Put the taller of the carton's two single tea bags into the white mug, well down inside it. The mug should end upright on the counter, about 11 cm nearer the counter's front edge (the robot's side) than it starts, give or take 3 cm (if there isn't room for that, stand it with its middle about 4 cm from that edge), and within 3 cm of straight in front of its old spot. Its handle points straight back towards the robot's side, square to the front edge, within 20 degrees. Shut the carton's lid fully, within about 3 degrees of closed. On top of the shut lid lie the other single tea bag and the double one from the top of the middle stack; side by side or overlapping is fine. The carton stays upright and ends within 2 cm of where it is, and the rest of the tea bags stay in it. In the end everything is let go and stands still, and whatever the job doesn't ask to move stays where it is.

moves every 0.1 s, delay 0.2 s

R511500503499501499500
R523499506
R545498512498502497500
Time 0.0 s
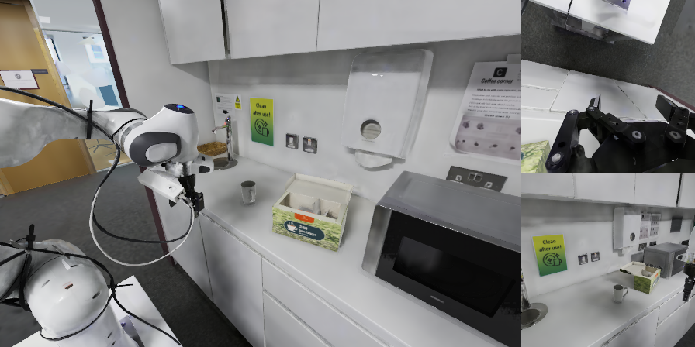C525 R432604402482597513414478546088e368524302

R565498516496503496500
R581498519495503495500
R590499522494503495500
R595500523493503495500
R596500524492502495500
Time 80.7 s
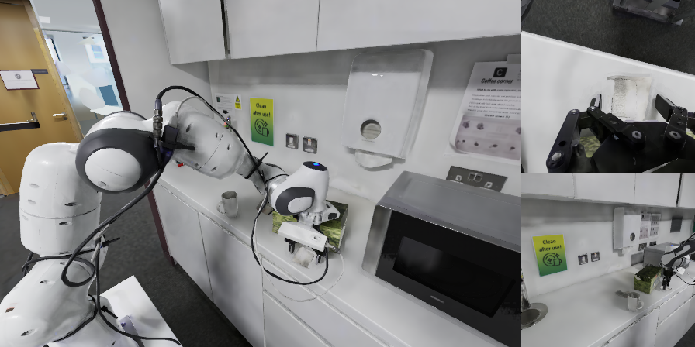C525 R530647392497600500414498551075e434529348

R496504500500502499460
R493505501500502500460
R492507501500501501460
R494507500500501501460
R495507500500501501460
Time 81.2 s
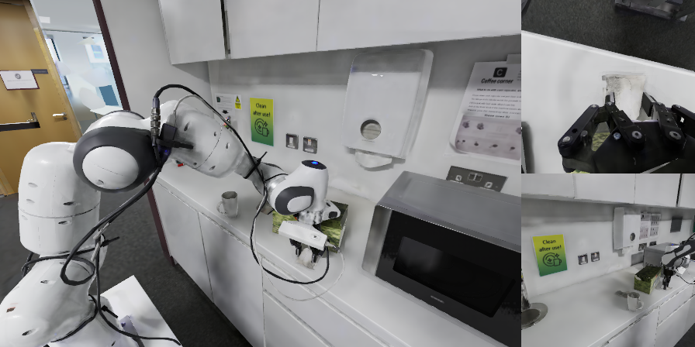C525 R532646392500600500415500553047e433528349

R495507500
R495507500
R495507500
R495507500
R495507500
R495507500
R495507500
R495507500
R495507500
R495507500
R495507500
R495507500
R495507500
R495507500
R495507500
R495507500
R495507500
R495494500
R495481500
R495459500
R496437500
R498418500
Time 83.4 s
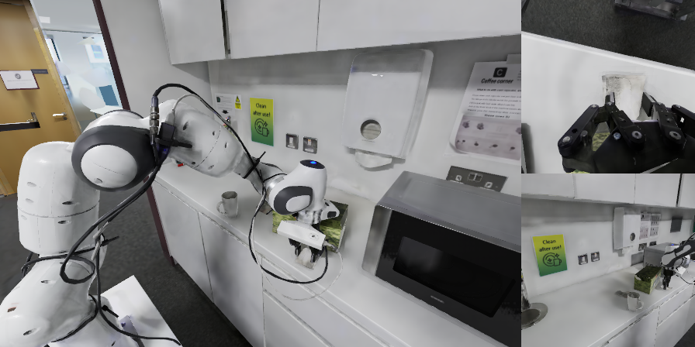C525 R531645392500600499416500554047e431527349

R500408501
R500408502
R501413503
R508431513502498501490
R516447522502497502490
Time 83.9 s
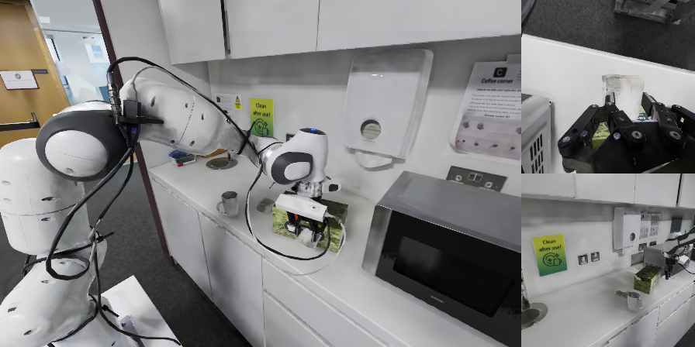C525 R530621391501600498416502554047e424523347

R529468538502496502490
R540483550502496503490
R550493559502495503490
R556498561501495503490
R555501554500496502490
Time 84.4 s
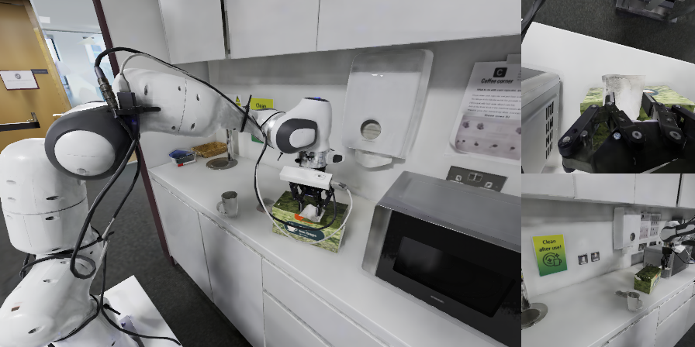C525 R536605404501600500414501551047e428526351

R551501546500497502490
R539505529
R528508515
R519509504
R512506498
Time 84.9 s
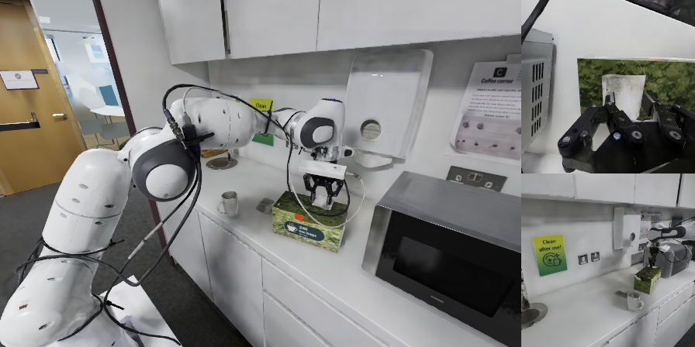C525 R548610420500600500412500547047e444540360

R509499497
R507497496
R507497496500500500522
R507497497500500500522
R507497497500500500522
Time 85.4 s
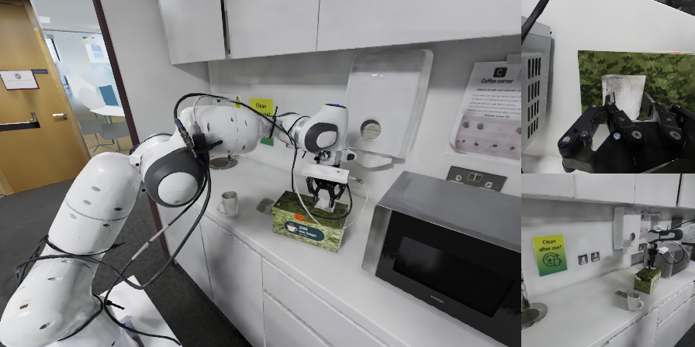C525 R551613421499600500412499547047e447544362

R507496497500500500515
R506494497500500499505
R504494498
R501495498
R500497499
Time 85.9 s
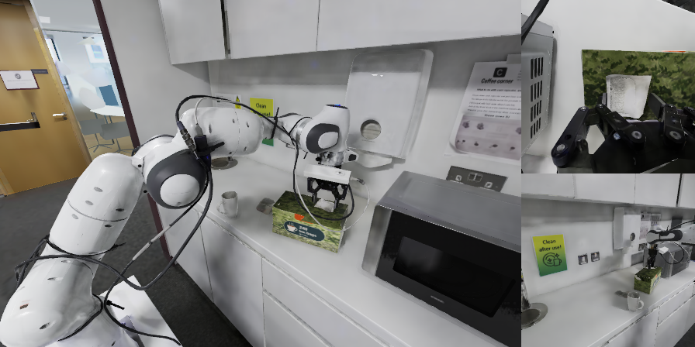C525 R552613421500600500412500548069e448545362

hold
hold
hold
hold
hold
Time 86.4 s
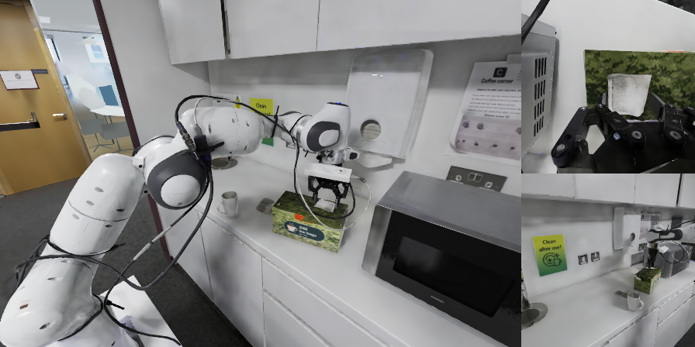C525 R553612420500600500412500548069e448545362

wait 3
R498489501
R497478502
R489478513
R482481523502499499500
R468490539502499499505
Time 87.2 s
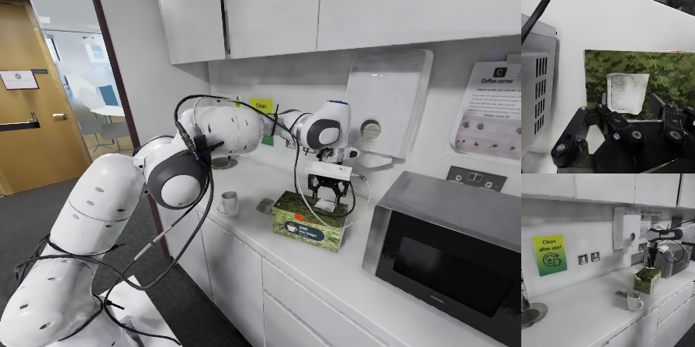C525 R552608421500600500412499547069e447545363

R457495551503500498505
R448499559504502498508
R444500561504502497500
R442500558505503498505
R443500556505503498500
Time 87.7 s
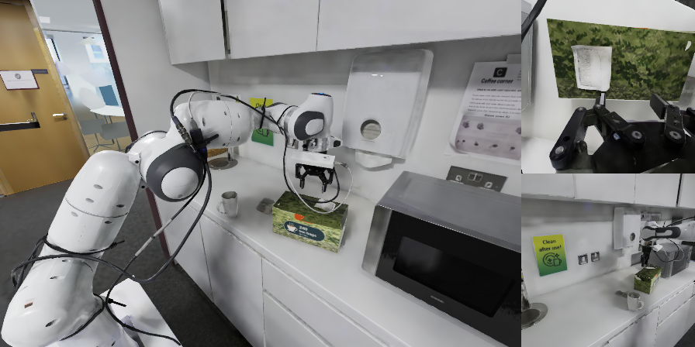C525 R542606438501600504410500544075e443543366

R444501554505503498505
R445501554506504498500
R445501554506504498506
R445501554506504498500
R448503551506503498506
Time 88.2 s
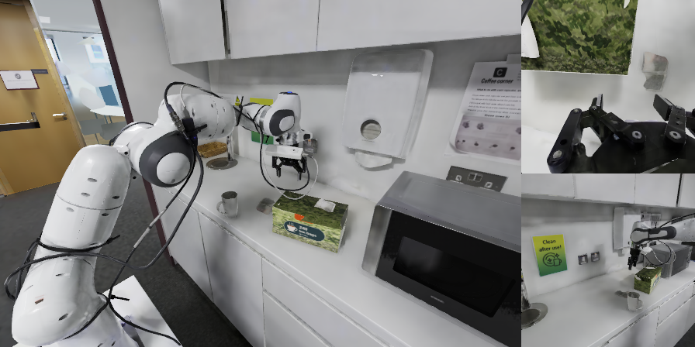C525 R523606463505600509410500543082e435539371

R452504548505503498500
R465520533504504499500
R477534520503504499500
R489553507502504499500
R497566499501504499500
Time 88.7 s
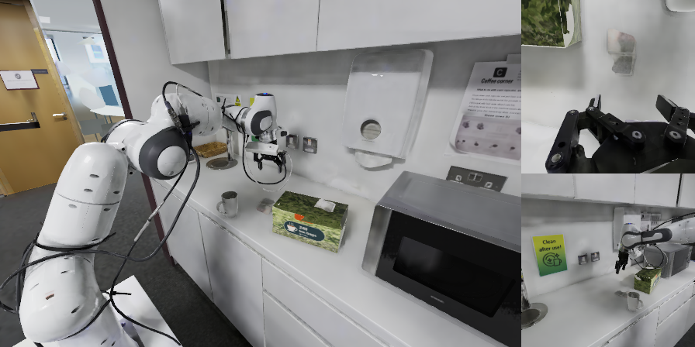C525 R504609484506599515409499543088e430539377

R500560496501504499500
R500548495500504499500
R500527495500503499500
R500511496501503498500
R500501496501503498500
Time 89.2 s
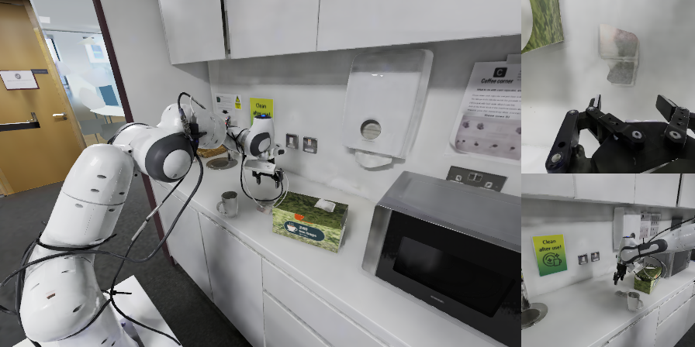C525 R503628485505599515410498543088e431541378

R500499496501503498500
R499499495500503498500
R499499495500503498500
R498499494500503499500
R497499495
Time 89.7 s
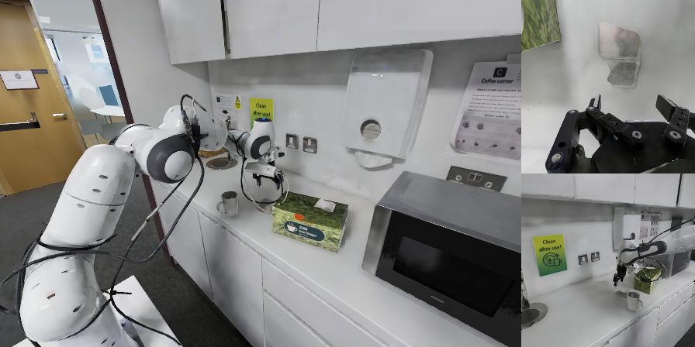C525 R504630485506599516410499544088e432541379

R497499496
R498499498
hold
hold
hold
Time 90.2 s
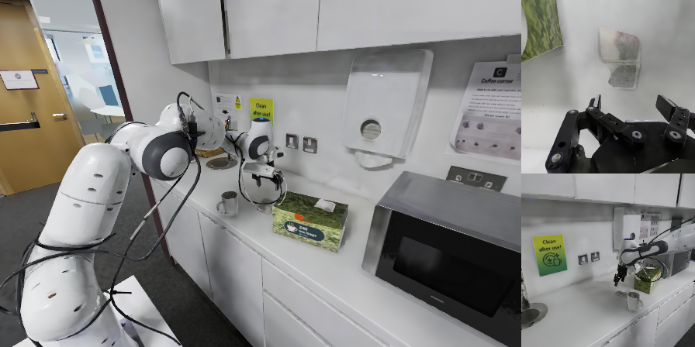C525 R503630483507599515411500545088e430540378

R500501502
R500501502
R500501502
R500501502
R500501502
R500501502
R500501502
R501513500
R502525498
R503536497
R503541496
R503536497
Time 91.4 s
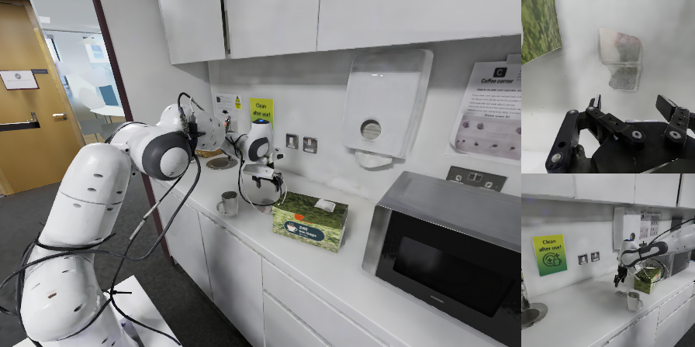C525 R503633483508599515411500546088e431540378

R502530498
R501523500
R501519500
R501512500
R501507500
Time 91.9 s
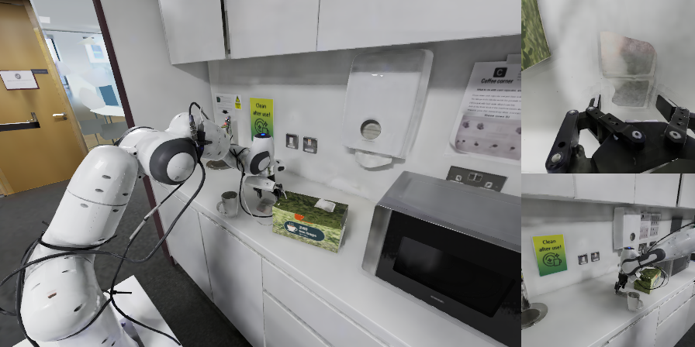C525 R504646482507599515412499547088e433543380

R501503501500499499460
R501501501500498499460
R501501500500498499460
R500502499499499500460
R498504499499499500460
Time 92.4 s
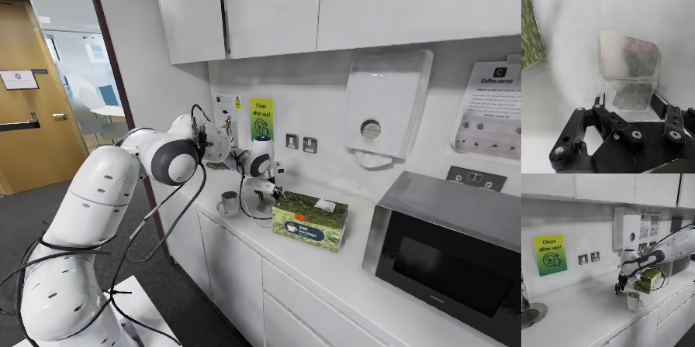C525 R504647482508598516411499546065e433544380

R498504499499499500460
R498504499499499500460
R498504499
R498504499
R498504499
R498504499
R498504499
R498504499
R498504499
R498504499
R498504499
R498504499
R498504499
R498504499
R498504499
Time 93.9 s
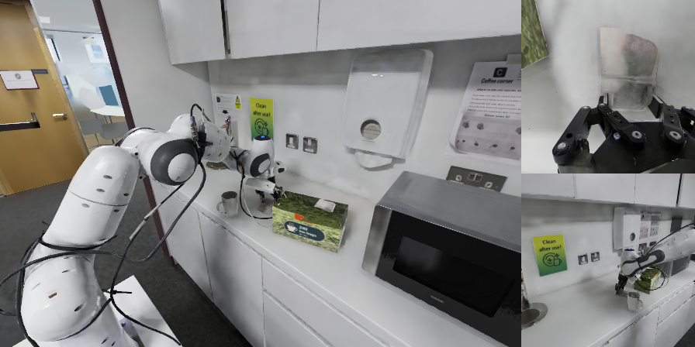C525 R504647482508598516411500546065e433544380

R498504499
R498504499
R498504499
R498504499
R498491498
R497478497
R496456496
R496434494
R497415492
R497406491
R496406491
R495409491
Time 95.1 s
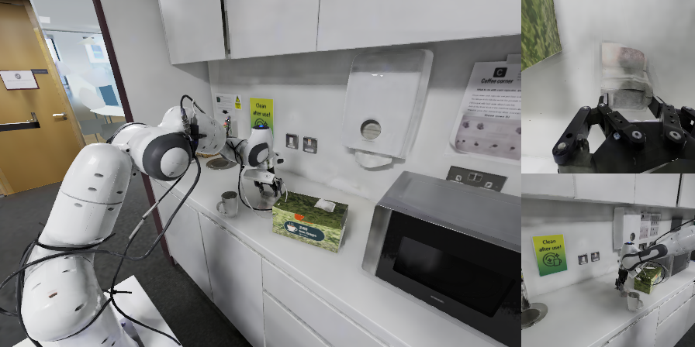C525 R504633482509598515411501545065e430539378

R496413492
R496415492
R499422487
R502429482
R510448463
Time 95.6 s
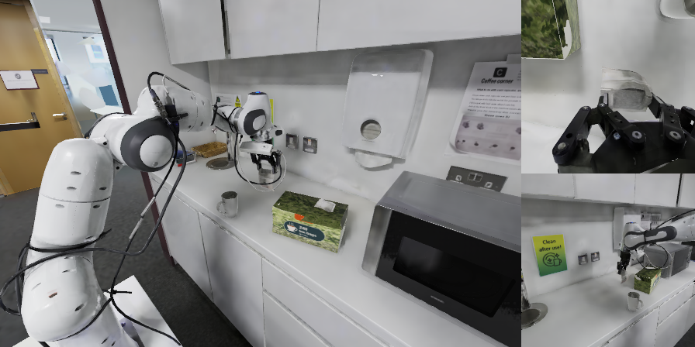C525 R502602479509599514411502546065e424532372

R517464446
R522479430501502503490
R522487419501502502490
R519491415
R516491415502502501490
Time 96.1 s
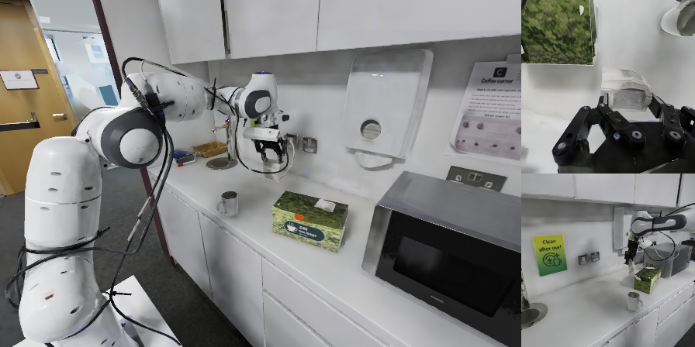C525 R510588461509599514411501546065e421527365

R514490417
R514490419
R513493427
R512496436503501499490
R508507461
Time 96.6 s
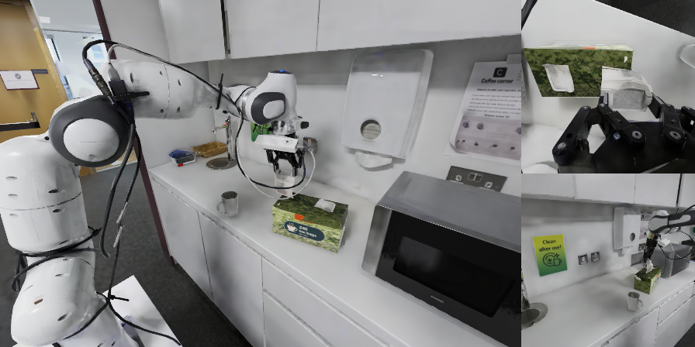C525 R519588433507599513412500548065e417521355

R504516482
R506522508
R510524524
R515523533
R519522538
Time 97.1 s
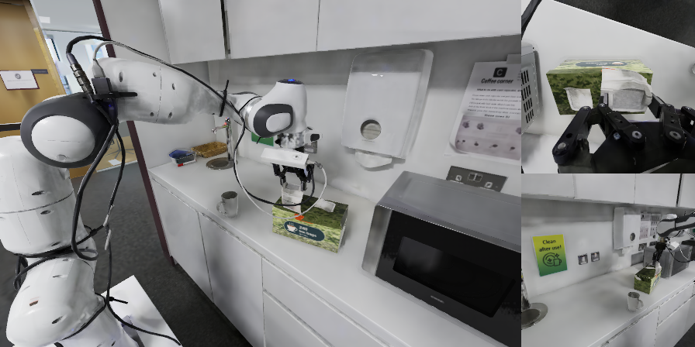C525 R523596421508599513412500548065e416520351

R522521538
R524519538502502500490
R523515533502503500490
R522510529502503499490
R520505524502503499490
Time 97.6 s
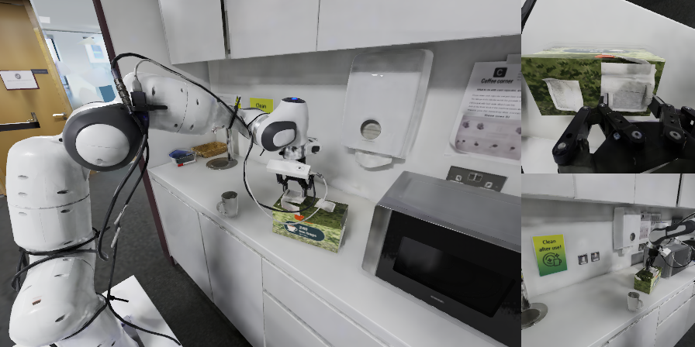C525 R527608432507599514411499546065e423525357

R517501520501503499490
R515499517501503499490
R515499516501503498490
R513496513501503498490
R511493510501503498490
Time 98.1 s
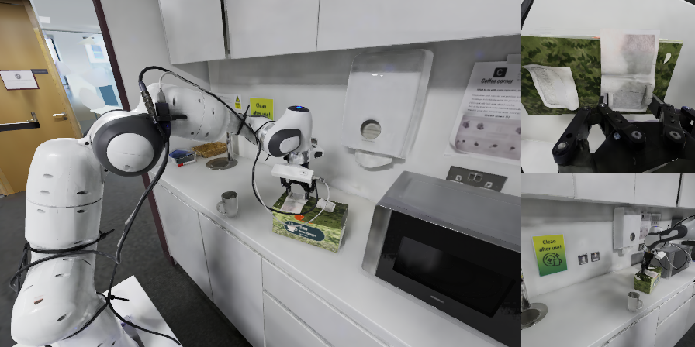C525 R531613437506599514412499547065e428529361

R509492507501503499524
R509492505501503499524
R508492505501503499524
R508491505501503499517
R507492504500502499507
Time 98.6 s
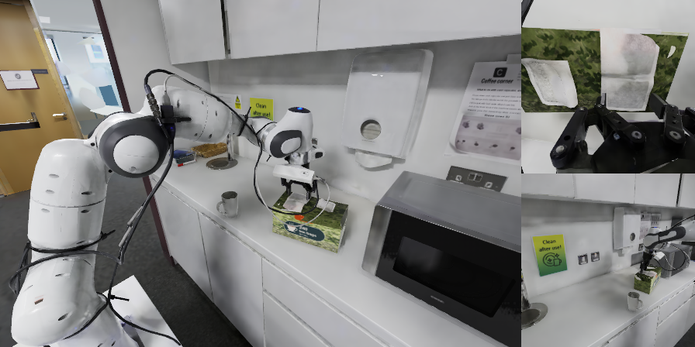C525 R532614439507599515412499547076e430530362

R505494502
R502497499
R500500497
R499501497
R498500497
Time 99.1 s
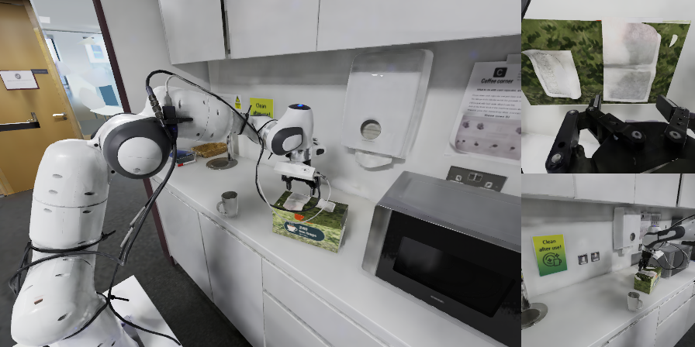C525 R534612441509598515413500549088e431531362

R498500499
hold
hold
hold
hold
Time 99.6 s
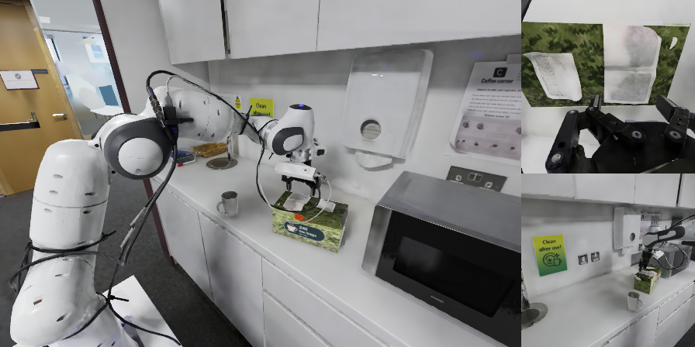C525 R534612440508599515413499549088e431531362

hold
R499487499
R499475499
R497463494
R494456489
R484456472
R475459457
R468465445
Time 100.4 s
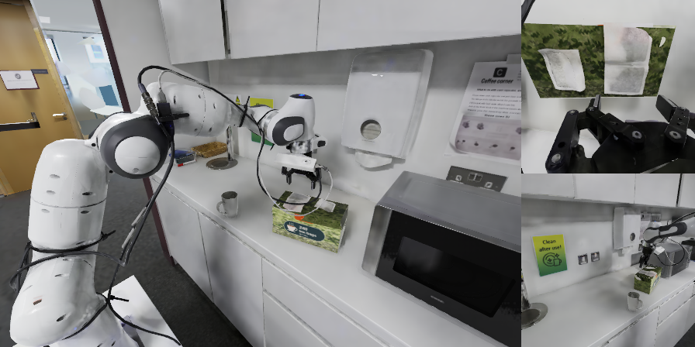C525 R533603439507599515413499549088e429529361

R461470438
R463479446
R466486457
R474495474503498500500
R481501487503498501500
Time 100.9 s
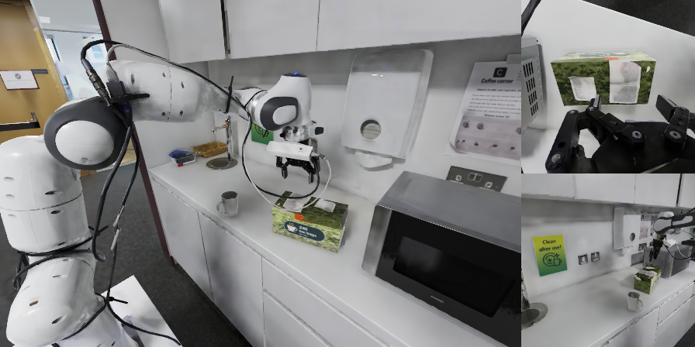C525 R527589422509599513414501551088e418521353

R487504495503498501500
R491505499504498501500
R493504500504498500500
R494502500504498500500
R496500500503498499500
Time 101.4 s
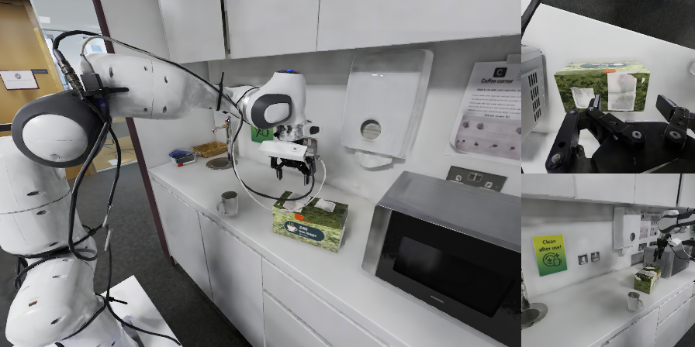C525 R522588418508599512414501550088e413518349

R497499499503499499500
R498499500
hold
hold
R501501502
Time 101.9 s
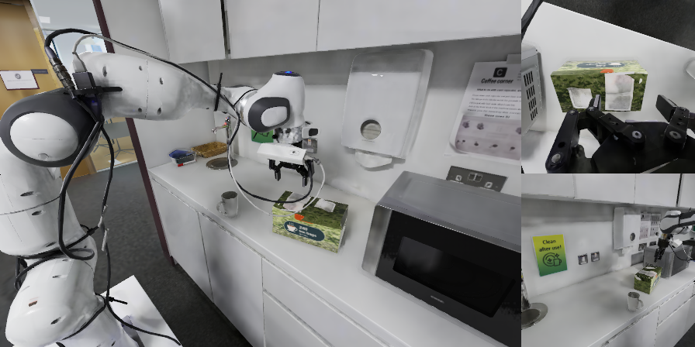C525 R521588417508598516413499549088e411518348

R501501502
R501500502
R502500501
R502500501
R502500501
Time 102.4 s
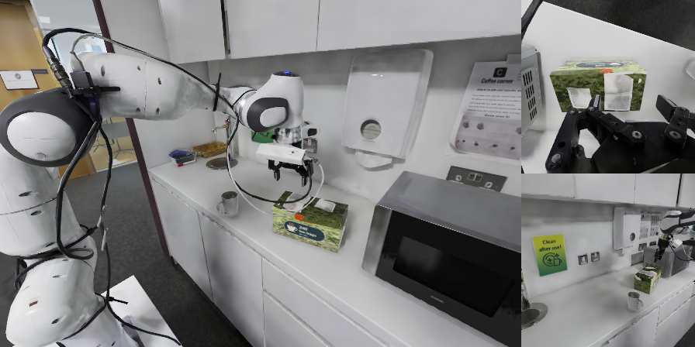C525 R521589417508598516413500549088e410518348

R502500501
hold
hold
hold
hold
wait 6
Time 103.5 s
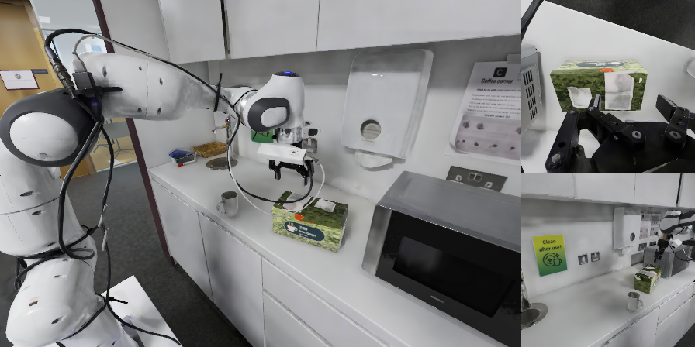C525 R521589418508598516413500549088e411518348

done
